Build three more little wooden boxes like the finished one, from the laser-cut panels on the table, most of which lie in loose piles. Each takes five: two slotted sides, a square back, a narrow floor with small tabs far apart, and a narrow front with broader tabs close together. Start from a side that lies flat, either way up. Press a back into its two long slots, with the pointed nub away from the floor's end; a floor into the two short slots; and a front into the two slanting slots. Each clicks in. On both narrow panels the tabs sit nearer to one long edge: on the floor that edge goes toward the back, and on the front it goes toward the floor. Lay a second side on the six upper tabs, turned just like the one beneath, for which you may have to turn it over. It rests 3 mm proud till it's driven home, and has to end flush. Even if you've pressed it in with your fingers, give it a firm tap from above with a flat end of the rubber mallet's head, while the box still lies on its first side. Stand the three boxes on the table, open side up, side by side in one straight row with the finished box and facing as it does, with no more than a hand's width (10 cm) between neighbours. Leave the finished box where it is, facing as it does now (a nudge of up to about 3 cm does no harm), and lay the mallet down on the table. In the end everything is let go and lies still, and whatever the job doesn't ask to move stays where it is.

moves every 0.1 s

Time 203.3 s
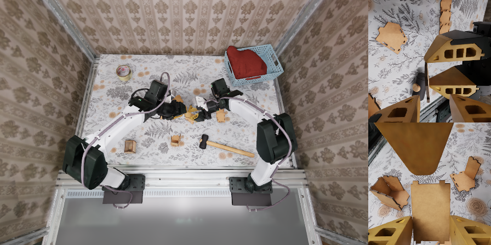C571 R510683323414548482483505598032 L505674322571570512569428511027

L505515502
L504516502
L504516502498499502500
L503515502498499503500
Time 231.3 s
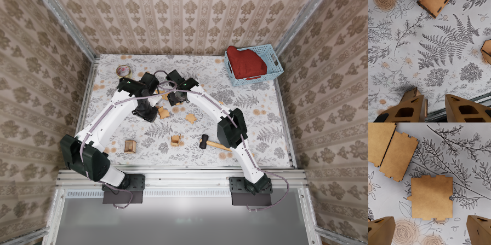C571 R496701356484593532589499546064 L464675317500600500590500456019

R499490502
R500495500
hold
R501503499
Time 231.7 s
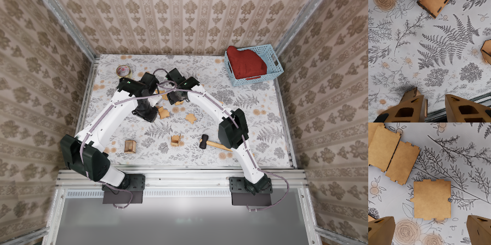C571 R495697357482592534589500546064 L464675317500600500590500456019

R501503499
R501503499
R501503499
R501503499
R501503499
R501503499
R501503499
R501503499
R502513499496500498500
R503522499494500497500
R503522499494500497500
R503532500493500497500
R504541498492500496500
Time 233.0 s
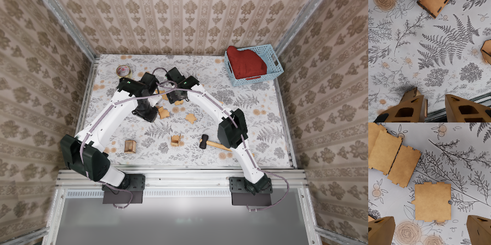C571 R495697357482592534589500546064 L464675317500600500590500456019

R504540498493500496500
R504537496493500497500
R504532496494500497500
R504532496494500497500
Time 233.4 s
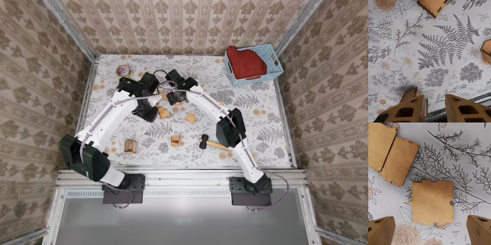C571 R495701357484593533589499546064 L464675317500600500590500456019

R504533496494500497500
R504533496494500497500
R504534496494500497500
R504533496494500498500
R504533496494500498500
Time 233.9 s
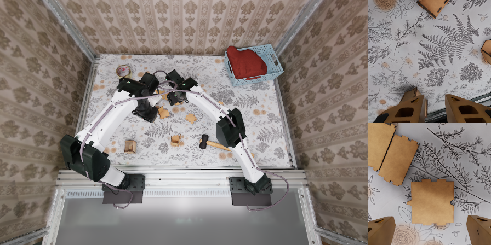C571 R495702357484593532589499546064 L464675317500600500590500456019

R504532497494500498500
R503530498495500498500
R503530499495500498500
R503531498495500498500
R503531498495500498500
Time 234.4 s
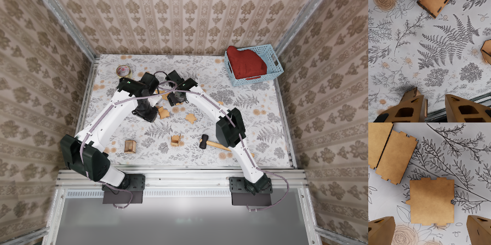C571 R496703356485594532589499546064 L464675317500600500590500456019

R503532498495500498500
R504534496494500497500
R505534496494500497500
R505533496494500497500
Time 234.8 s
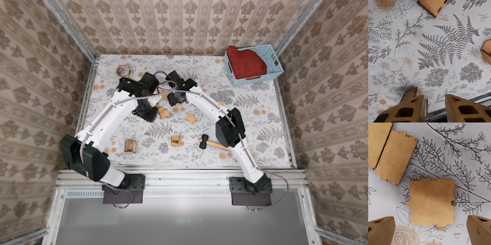C571 R496704356485594531589499546064 L464675317500600500590500456019

R504532496494500498500
R504531497495500498500
R504531497495500498500
R504529497495500498500
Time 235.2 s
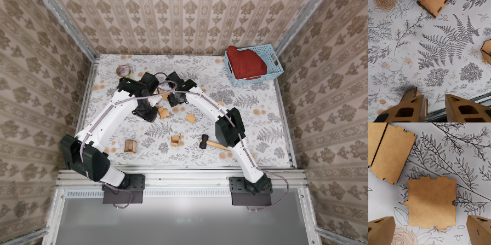C571 R496706356486594530589499546064 L464675317500600500590500456019

R503524497495500498500
R503516498497500499500
R501505499
R501502500
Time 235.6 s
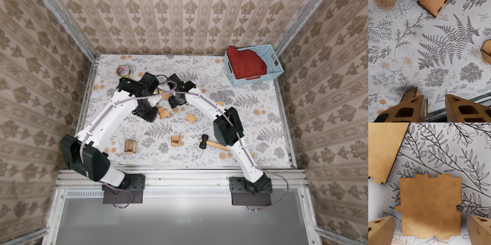C571 R496711356486595528589500546064 L464675317500600500590500456019

R501502499
R501502499
R501502499
R501502499
R501502499
R501502499
R501502499499500499477
R501502499499500499477
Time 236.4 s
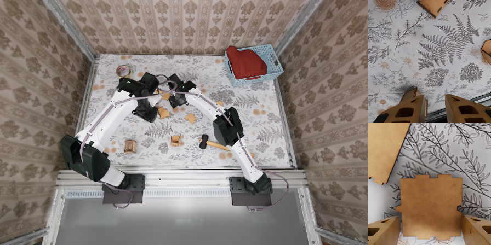C571 R496711356486595528589500546053 L464675317500600500590500456019

R501501499499500499488
R501501498499500499491
R501501499499500499491
R501501498499500499491
R501501499
hold
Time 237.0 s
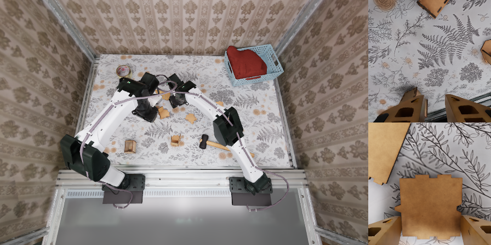C571 R496711356486595527589500546052 L464675317500600500590500456019

hold
hold
hold
R500492500 L509500506505512497509
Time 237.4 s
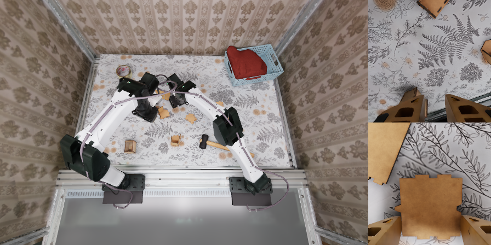C571 R496711356486595527589500546052 L464675317500600500590500456021

R499483500 L519501511510524494509
R502477488495484500490 L526501511514534492505
R505472477491468501490 L532498508517539491500
R510469470489458505490 L536493506519542490500
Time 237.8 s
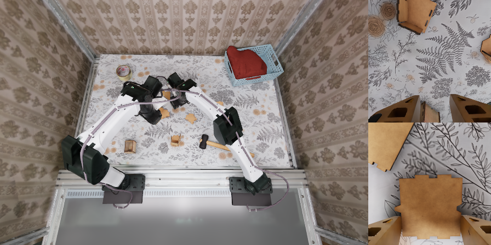C571 R498710354485597520581501559052 L469678318504600508574502432027

R515466463488453507490 L538490506520542489500
R517463454488451511490 L539489506521542490500
R517460449489450515490 L539489505522542490500
R514456449492451521490 L540488504523543491500
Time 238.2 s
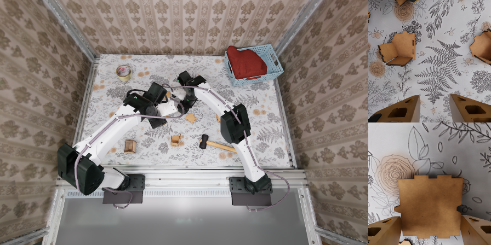C571 R505709345477597498553514584052 L476679317514597517546509412027

R512452452495452526490 L540486503524542491500
R510447454499454531490 L541484502525542492500
R508443456502456536490 L541483501526542492500
R507441455505459540490 L541481499527541492500
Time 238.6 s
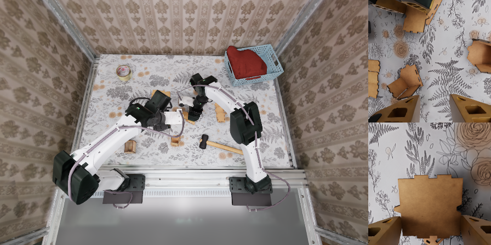C571 R513704330461587472503532595052 L486679315528592528505527404027

R506439455508462543490 L540480498528541492500
R507440457510467543490 L541478497530540492500
R506441460511472543490 L541476496531540492500
R505444465512478540490 L541476494531539492500
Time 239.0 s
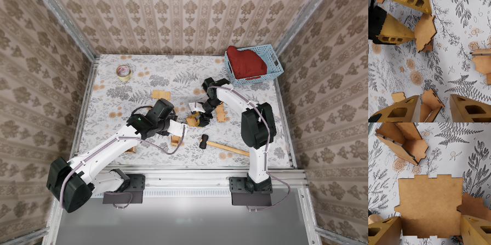C571 R518696319443571459465524591052 L495678312542584534471548417027

R505448467511483536490 L540474493531537492500
R504454473509489529490 L538475492530534492500
R504458477507494523490 L536476491529532492500
R501463484505497516490 L533477492526527492500
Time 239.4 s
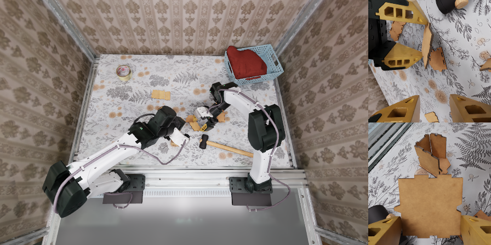C571 R520691312433560456451510587052 L503677308554576536449564443027

R499466488504498512490 L531478493524524492500
R497468492503499509490 L527483494518518492500
R497470492502500507490 L524488495513514493500
R498471492502501506490 L519487497509510493500
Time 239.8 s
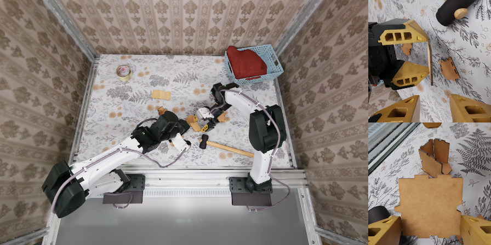C571 R520690312432558455449506586052 L507677306560571537441571461027

R498471492501501506490 L516486499507507493500
R498474493501501505490 L513487500505505494500
R499481495501501504490 L511489499504504494500
R500491497 L511489499503504495500
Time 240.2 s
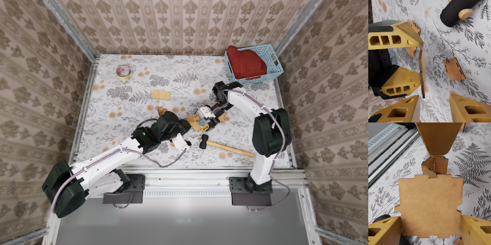C571 R520684310429555457449502586052 L508677306562569537441572464027

R500498498 L511490498503504495500
L509490499503503495500
L506492500502502496500
L503495500
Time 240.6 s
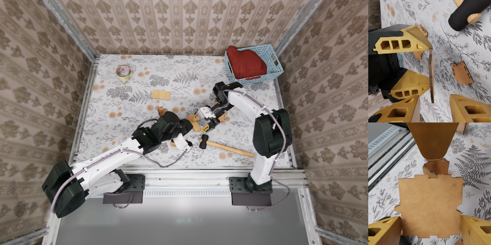C571 R520683309428554457450502586052 L511674306566566537443575467027

L501497500
hold
hold
hold
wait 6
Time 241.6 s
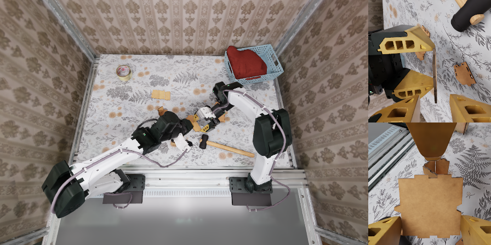C571 R520683309428554457450502586052 L511674306567565537444576468027

hold
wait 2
L502502502
L505503503500499500500
L508506504
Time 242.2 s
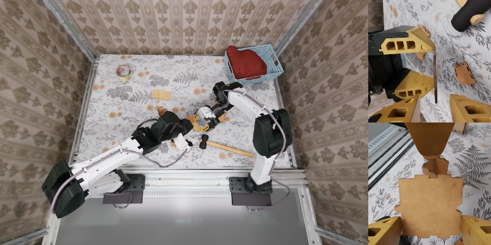C571 R520683310428554457450502586052 L512674305567565537444576468027

L510508506
L509508506
L508508507
L509507507
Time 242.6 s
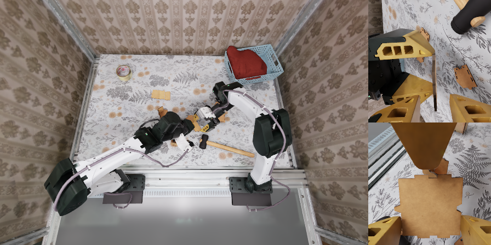C571 R520683310428554457450502586052 L513675306567565536443576468027

L509506507
L508507507
L508506507
L507505507
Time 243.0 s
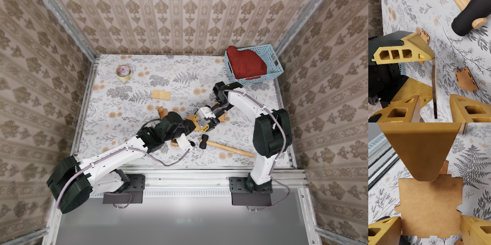C571 R520683310428554457450502586052 L514677306567565536443576469027

L506505506
L505504506
L504504506
L504504506
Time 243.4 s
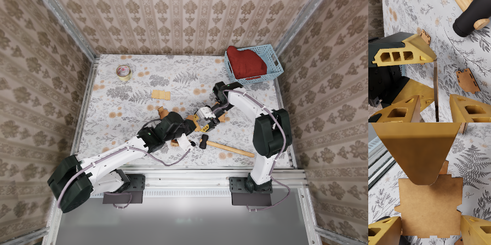C571 R520683310428554457450502586052 L515677306568564536443577469027

L503504506
L503503505
L502499505
L502496504
